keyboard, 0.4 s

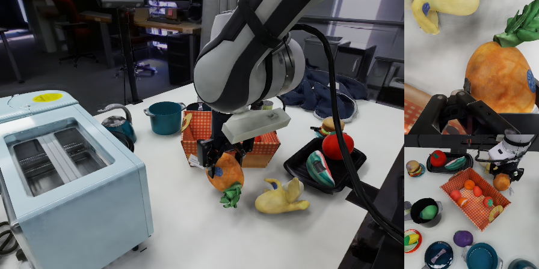R 56 386 473, 0 100 -1, -88 -1 -48, 72. Camera 454, 0 52 86, 100 0 0

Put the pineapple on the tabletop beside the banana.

> f6 l1 x34
